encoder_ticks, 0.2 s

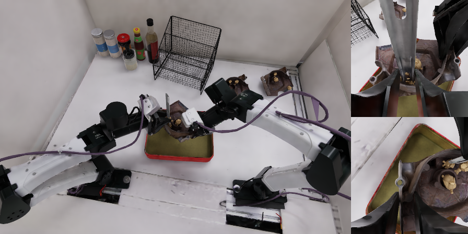R joints 45 78 61 -46 -46 -70, 145 -19 169, -31 71 -63, 84 51 16, 23. L joints -45 37 24 4 13 3, 184 74 208, 52 -84 -15, -85 -53 0, 21. Camera -171 22 826, 50 3 -86, 8 -100 2
2558,2936,2747,1522,1525,1256,23,1537,2470,2326,2094,2191,2087,21

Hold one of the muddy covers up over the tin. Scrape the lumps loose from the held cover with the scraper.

2559,2937,2751,1500,1522,1248,0,1600,2502,2334,2109,2378,2183,0
